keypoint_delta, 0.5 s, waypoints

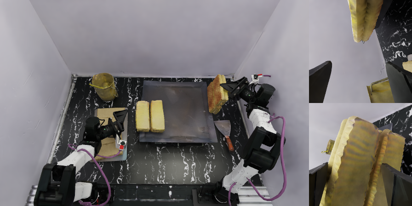R 400 754 579, -54 17 83, 52 84 17, 84. L -133 826 432, 82 24 52, -26 97 -4, 87. Camera 985, 2 85 53, 100 -3 0

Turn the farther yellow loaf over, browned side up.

R495496498506513502494494495 L500500500499504500501496500
